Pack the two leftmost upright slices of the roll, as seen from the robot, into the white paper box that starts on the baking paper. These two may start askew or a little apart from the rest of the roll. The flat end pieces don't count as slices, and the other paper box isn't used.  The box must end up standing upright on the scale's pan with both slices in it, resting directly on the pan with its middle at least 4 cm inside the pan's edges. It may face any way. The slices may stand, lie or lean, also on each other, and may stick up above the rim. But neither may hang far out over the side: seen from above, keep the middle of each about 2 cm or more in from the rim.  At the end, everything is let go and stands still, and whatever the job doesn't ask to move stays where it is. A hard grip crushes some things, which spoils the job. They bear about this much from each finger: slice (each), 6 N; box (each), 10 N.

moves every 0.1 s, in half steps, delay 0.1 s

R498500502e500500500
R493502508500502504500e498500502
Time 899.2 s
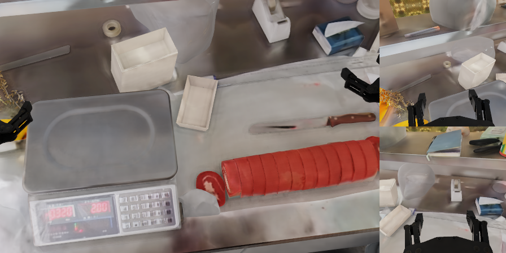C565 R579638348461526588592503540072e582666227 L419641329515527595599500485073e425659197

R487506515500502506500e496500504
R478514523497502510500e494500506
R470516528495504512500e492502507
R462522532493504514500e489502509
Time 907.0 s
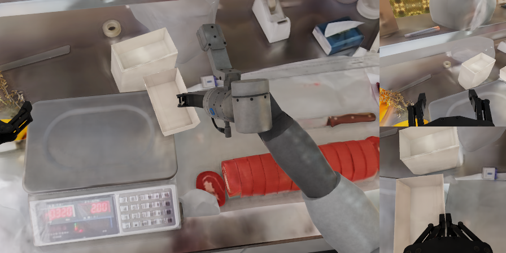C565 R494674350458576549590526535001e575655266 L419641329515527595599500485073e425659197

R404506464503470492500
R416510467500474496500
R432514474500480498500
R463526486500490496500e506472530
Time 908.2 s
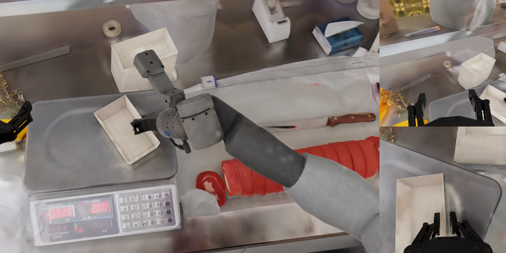C565 R472684341451578539580522556016e574646277 L419641329515527595599500485073e425659197

hold
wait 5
R506472502501504492500
R510444507503508484500
R524420498507510482500
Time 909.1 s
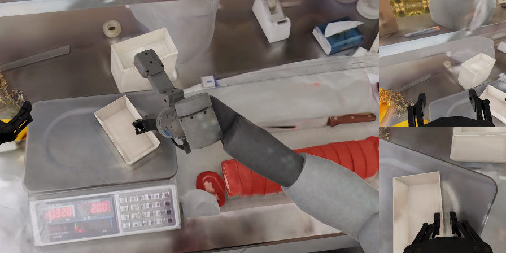C565 R474682341456580540582518554017e574645278 L419641329515527595599500485073e425659197

R543420483507514480500e512456539
R563452458507516486500e582408567
R587482450509514489500
R602500444509514487500
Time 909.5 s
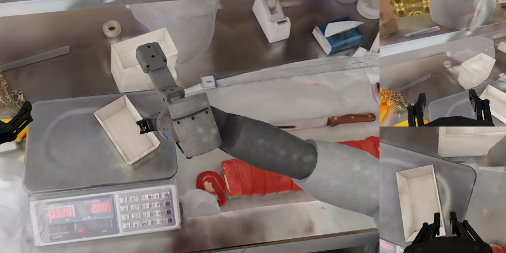C565 R483671334468583546589509545017e579634285 L419641329515527595599500485073e425659197

R596502438507514490500e584376535
R594510440507512490500
R592518440507514492500
R586538437502514494500e540442499
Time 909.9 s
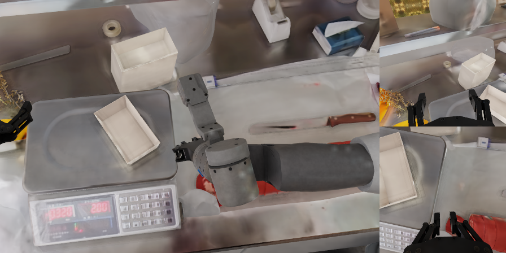C565 R502674321478583551594503534017e596615291 L419641329515527595599500485073e425659197

R584550441502514494500e532458496
R579562449502514496500
R575570449500512496500
R565566454496512498500
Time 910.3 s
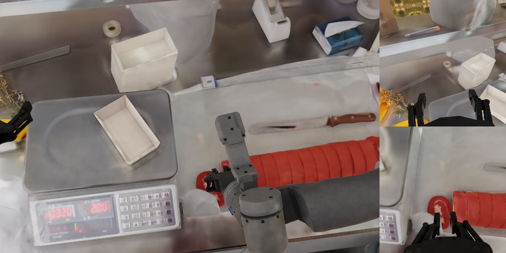C565 R518684310486582556597501524017e603609290 L419641329515527595599500485073e425659197

R551556461496510498500e510504493
R527530480e500492502
R508508495
R500496504
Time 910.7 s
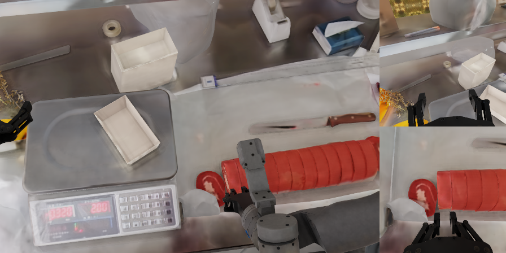C565 R526693303490583555598500519017e605611288 L419641329515527595599500485073e425659197

R500498502
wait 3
R504520496
R511542491504500500500
R515558487504502500500
R513560489e484518503
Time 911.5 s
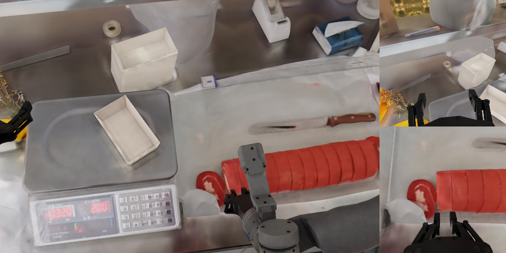C565 R527697303489581557598500519017e605613287 L419641329515527595599500485073e425659197

R505540508e483500509
R500518528
R495502542
R495500542
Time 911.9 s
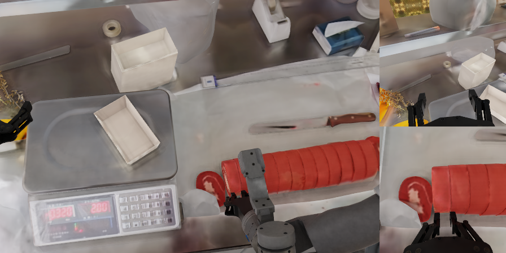C565 R527704305489582557598500519017e603614288 L419641329515527595599500485073e425659197

R493498544
R495498544e487478513
R495498544e485478513
R495496546
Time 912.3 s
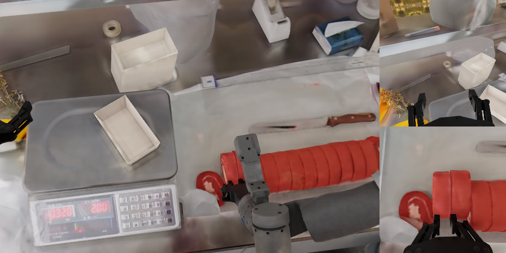C565 R526704313489582556598501519017e602611289 L419641329515527595599500485073e425659197

R495498544
R493498546
R496500528
R501500512
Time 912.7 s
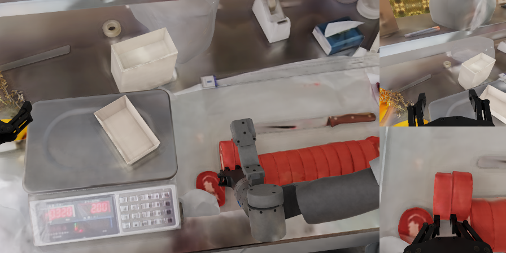C565 R524704320489582557598500519017e601609291 L419641329515527595599500485073e425659197

hold
hold
R502480500
R502458498
R500446504502502500540
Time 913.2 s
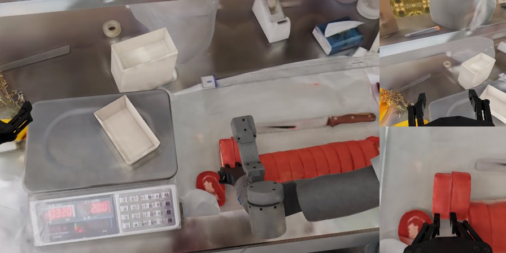C565 R525702321489582557598500518017e601608291 L419641329515527595599500485073e425659197

R499446508502502500540
R501462516498506500540
R502476526496508500524e493472508
R504488534498510500512e490476507
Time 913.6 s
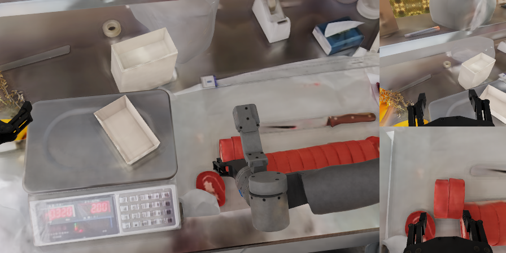C565 R525693322491582556599500515064e603603291 L419641329515527595599500485073e425659197

R502492538500510500500
R502504532496510500500
R500510530496508500500
R501522522
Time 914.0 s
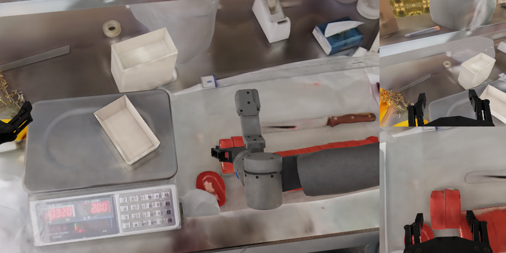C565 R526693329495583555600500509072e601601292 L419641329515527595599500485073e425659197

R501534510
R502540502
R502542500
R500542498
